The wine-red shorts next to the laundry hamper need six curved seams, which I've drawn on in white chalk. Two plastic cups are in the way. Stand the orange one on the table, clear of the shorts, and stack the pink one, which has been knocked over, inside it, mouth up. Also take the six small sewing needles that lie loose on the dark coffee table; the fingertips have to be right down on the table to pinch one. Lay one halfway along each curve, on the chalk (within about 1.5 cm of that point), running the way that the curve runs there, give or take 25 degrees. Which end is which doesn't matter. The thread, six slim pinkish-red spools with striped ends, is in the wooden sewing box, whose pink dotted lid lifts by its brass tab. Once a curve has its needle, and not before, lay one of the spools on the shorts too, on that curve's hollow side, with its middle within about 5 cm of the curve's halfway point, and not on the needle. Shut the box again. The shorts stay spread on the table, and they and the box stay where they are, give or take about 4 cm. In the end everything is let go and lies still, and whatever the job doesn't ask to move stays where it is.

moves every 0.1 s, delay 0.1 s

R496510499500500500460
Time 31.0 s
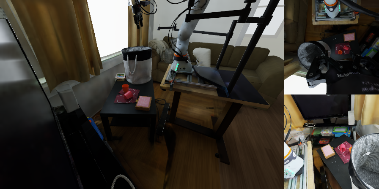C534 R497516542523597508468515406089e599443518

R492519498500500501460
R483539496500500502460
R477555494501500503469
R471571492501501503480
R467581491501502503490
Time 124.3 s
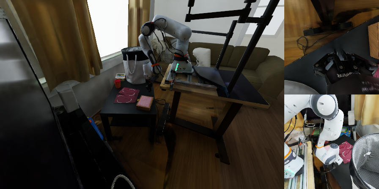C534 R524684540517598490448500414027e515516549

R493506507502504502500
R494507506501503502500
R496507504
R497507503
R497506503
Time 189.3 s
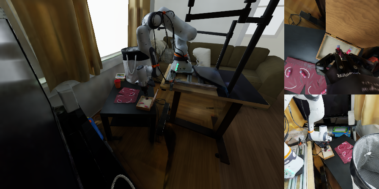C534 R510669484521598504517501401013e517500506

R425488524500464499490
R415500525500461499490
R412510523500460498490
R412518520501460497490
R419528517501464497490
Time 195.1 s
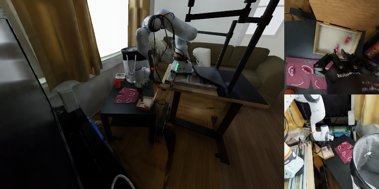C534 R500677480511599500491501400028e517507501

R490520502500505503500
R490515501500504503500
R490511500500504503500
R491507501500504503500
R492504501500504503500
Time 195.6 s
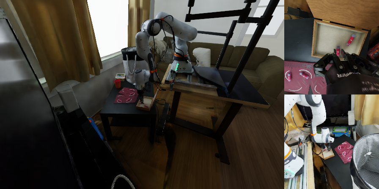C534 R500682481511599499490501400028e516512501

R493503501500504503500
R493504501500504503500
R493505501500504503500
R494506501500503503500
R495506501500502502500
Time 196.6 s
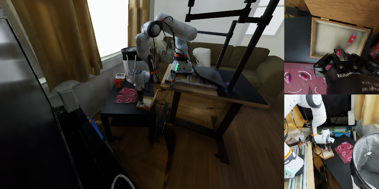C534 R499684481510599499489500401028e516515500

R495501501500502502500
R497501501
R498501501
hold
hold
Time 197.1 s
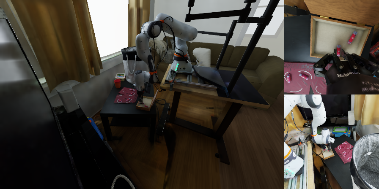C534 R498684481509600499487500401028e516515499

hold
hold
R500500500500500500472
R501500500500500500472
R501500500500500500475
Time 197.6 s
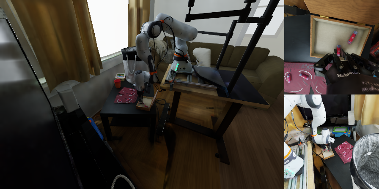C534 R498684481509600499487500401015e516515499

R501500500500500500485
R501499500500500500488
R501499500500500500488
R501499500500500500488
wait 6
R501490501
R501480500
R500463501
R500447501
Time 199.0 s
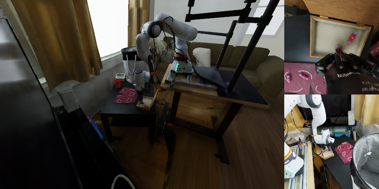C534 R498683481508600499487500401013e517512500

R489442507500499499490
R480442514501497499490
R463455526501495498490
R449467535501491497490
R436482541500489497490
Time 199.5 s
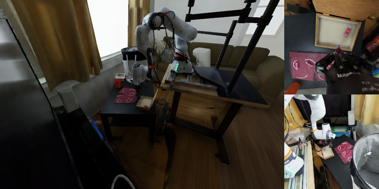C534 R488668485506600500488500401013e517502506

R426493544500488497490
R421502543499487498490
R419508540499487498490
R419515536499487498490
R419519535499488498490
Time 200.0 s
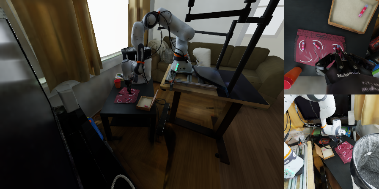C534 R461665501507600501500501400013e514505523

R425524531499489498490
R431528529499490498490
R446534523499492498490
R458538518499494499490
R473536511498496499490
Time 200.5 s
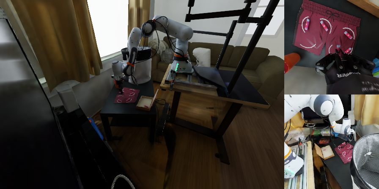C534 R440673511507600503510502401013e512520530

R483532507498497498490
R488524506498498498490
R490517506
R491510506
R492507506
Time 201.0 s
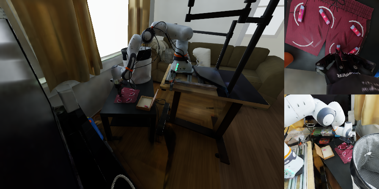C534 R437683511507600502512501401013e512533530

R493503506
R494501506
R495500506
R496500506
R496501505
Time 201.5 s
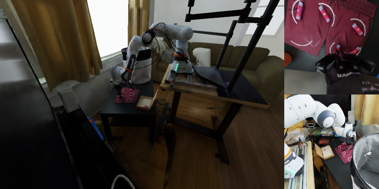C534 R436684512508600502513501401013e513535530

R498503504
R499504503e501504498
R501505502e500504497
R501503502
R500502503
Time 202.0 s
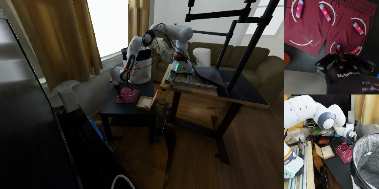C534 R436685512509600499512498401013e513537530

R499501504
R499500504
R499500503
hold
hold
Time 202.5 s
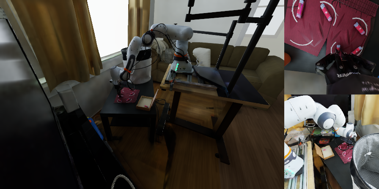C534 R435685513509600501513499401013e513537530

hold
hold
hold
hold
R500498500500501500515
R500497500500501500515
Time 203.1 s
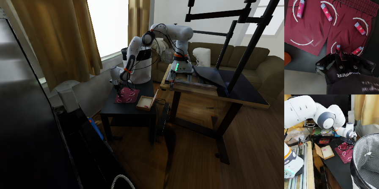C534 R435685513509600501513500401013e513537529

R500487500500500500515
R500476500500500500507
R510460494500503500500
R522447489499505499500
R548448476498511496500
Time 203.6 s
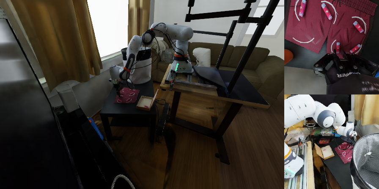C534 R434679512507600501512500401028e512531529

R571452467498516494500
R589464458497520493500
R599473453497522492500
R603479452498522492500
R602482453498523492500
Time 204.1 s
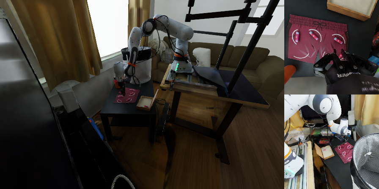C534 R457671496514599494490496401028e512513526

R599482454499523492500
R596481455499523492500
R593481454500523492500
R591481453500523492500
R584488456500521492500
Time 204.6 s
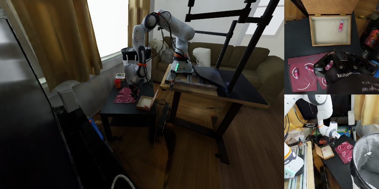C534 R490670478522597488462497408028e514505517

R576496460500519493500
R556510472500514495500
R538522480500510497500
R521528488499506498500
R511530492499504499500
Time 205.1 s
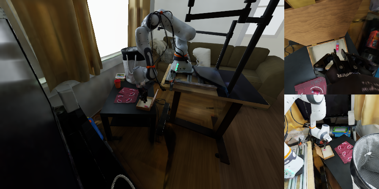C534 R510674468526595485448501415028e515506510

R503526494499503500500
R500522493
R500516492
R500511491
R501507491
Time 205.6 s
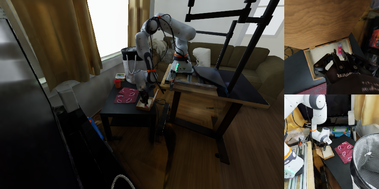C534 R511681469526595484446501416028e514513509

R501504492
R501504492
R502504493
R502505493
R503506493
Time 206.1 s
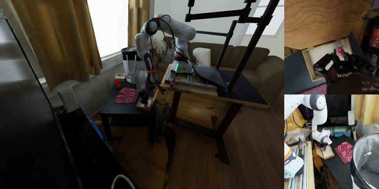C534 R510682468526595484446501416028e514515509

R503506493
R502506493
R502504493
R502503493
R502502493
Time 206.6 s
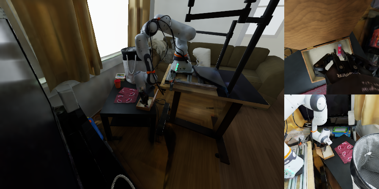C534 R510683469526595484445501416028e514516509

R502502493
R502501493
R502501494
R501500496
R501500497
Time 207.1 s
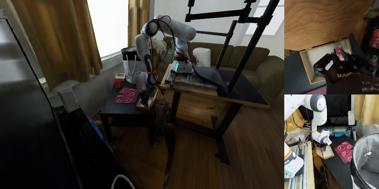C534 R511684467525595484446500416028e514517508

R500499499
hold
hold
hold
R500499500499500499472
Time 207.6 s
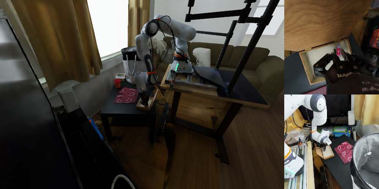C534 R511684467525595484445500416028e514517508

R500499500499500499472
R500499500499500499475
R501500501500500499485
R501500501500500499488
R502500501500500499488
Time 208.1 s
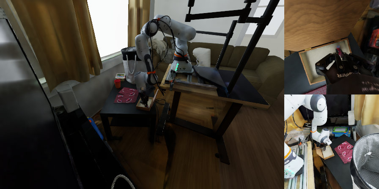C534 R510684467525595483445500416013e514517509

R502500500500499499488
hold
hold
hold
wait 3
R500489501
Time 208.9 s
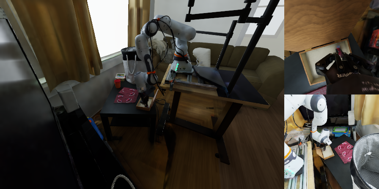C534 R511684467526595483445500416013e514516509

R500479501
R499461502
R499444504
R491439519501503500490
R484440533502505500490
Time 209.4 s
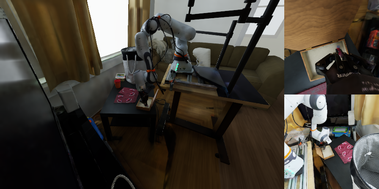C534 R509678465526595482445499416013e514512511

R471454554502510500490
R462467567502513500490
R456481574501514500490
R453491576500514500490
R449497574500514501490
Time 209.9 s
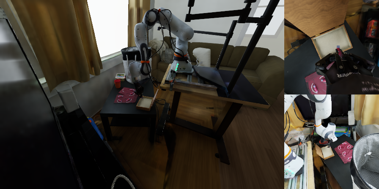C534 R493666488523595480433500425013e515500528

R446501571500514501490
R444503568500515501490
R442507565500515500490
R441510564500515500490
R440512564499515500490
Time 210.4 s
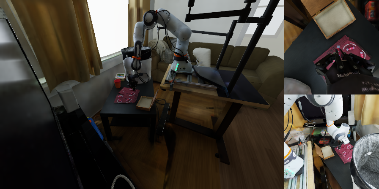C534 R473665517518596477421500439013e517502545

R440513564499515500490
R439514565498515500490
R442519560498514500490
R444523554498513501490
R454532540498510501490
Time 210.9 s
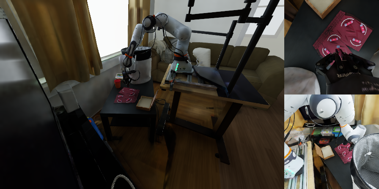C534 R454667544515595474411501455013e518513555

R462538528499508501490
R474540513499505501490
R481538504
R487531498
R489524496
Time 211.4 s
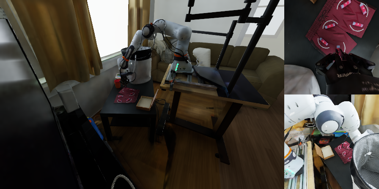C534 R447678553513595472408501462013e518527558

R489516494
R490511494
R491507494
R492504494
R493504495
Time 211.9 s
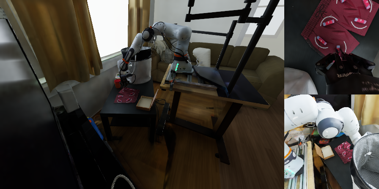C534 R446682553512595471408501462013e519533557

R494504494
R495505494
R495505494
R495506494
R495506494
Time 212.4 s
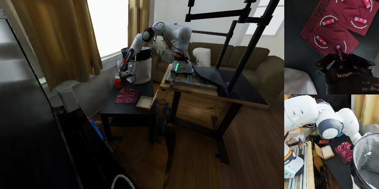C534 R446683553512595471407501462013e519534557

R495505494
R495504494e496504487
R495502494e496503487
R495502495
R496501496
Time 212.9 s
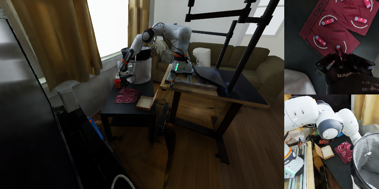C534 R445684552512595471408500462013e518535555

R497501498
hold
R501501502
R501501502
hold
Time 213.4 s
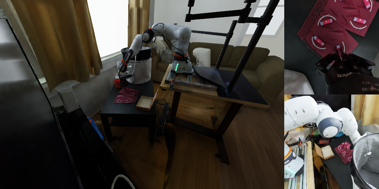C534 R444684551512595472408500461013e517536553

hold
hold
hold
R500498499499500500540
R500497499499500500540
R500487499499500500540
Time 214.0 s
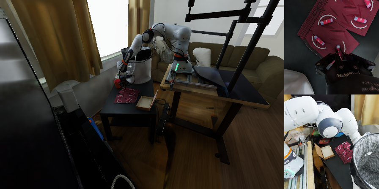C534 R444684552512595472408500461018e517535553

R500477499499500500533
R508460493500501498523
R517444486500503496514
R537436469502506491500
R554433456504509487500
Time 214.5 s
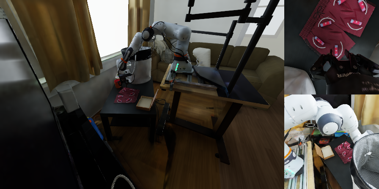C534 R444676550512595471407501462056e517527552

R570439445507511484500
R580446440509512482500
R585452442511513482500
R586455446512513483500
R584456449513513484500
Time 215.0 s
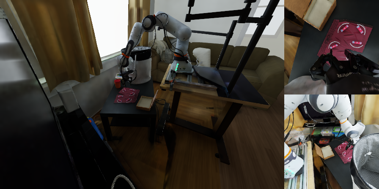C534 R465661526529592474406522475056e516505542

R581456451514513484500
R579455451514513485500
R578455451515513485500
R578455451515513485500
R577455452515513485500
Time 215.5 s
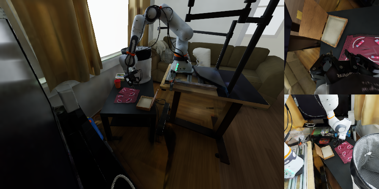C534 R490650503545587480410544492056e519490527

R576457452515512485500
R575458452515512486500e529461459
R573464452515511487500e527467462
R572469453515511488500
R566483462514509490500
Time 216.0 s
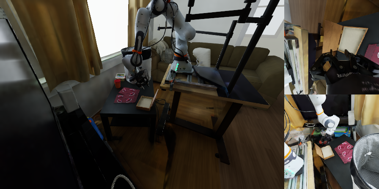C534 R515639482559579486421561511056e525481512

R559495470512507492500
R546509484509505496500
R535520494506504498500
R524525499504503500500
R518527501503503501500
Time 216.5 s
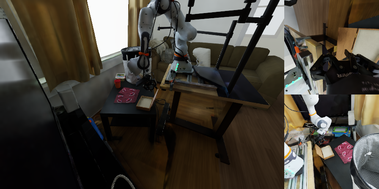C534 R531640473565575490427566519056e527481505

R514524501502502502500
R510520499502502503500
R507515497502501503500
R505511497501501503500
R504509497501501502500
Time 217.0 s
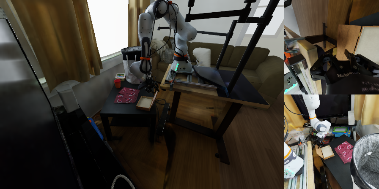C534 R535648473565575490428566521056e524486503

R503508497501501502500
R502506498501501503500
R501505498501501503500
R500504498501501503500
R501503498
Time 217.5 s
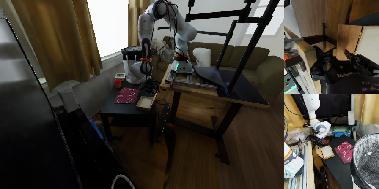C534 R536649473565575489428566521056e523487503

R501503498
R502502499
R503501501
R503500502
R502499502
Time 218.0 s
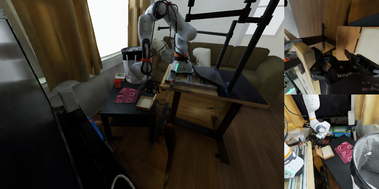C534 R536650472563576489427564522056e523488503

R501498501
R500498501
R500498501
R499498501
R499498501
R499498501
R499498501
R499498501
R499498501
R500498501
R500498501
hold
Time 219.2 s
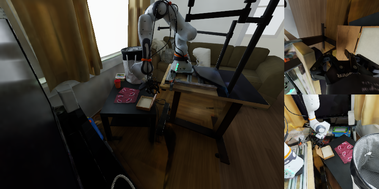C534 R536650472563577489426564523056e524487503

hold
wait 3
R492499503
R484497506
R469494511500499498500
R457492515
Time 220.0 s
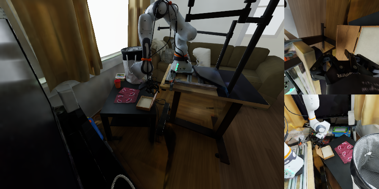C534 R534649473563577490426563522056e524487504

R447493517500500496500
R442496517499501496500
R443503516498501495500
R446510514498501495500
R451526512497500494500
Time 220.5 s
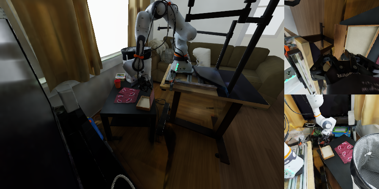C534 R514645480564577490427564523056e522489506

R456540511497500494500
R461552510497499494500
R465560510497499494500
R468563509496499494500
R470564508495499493500
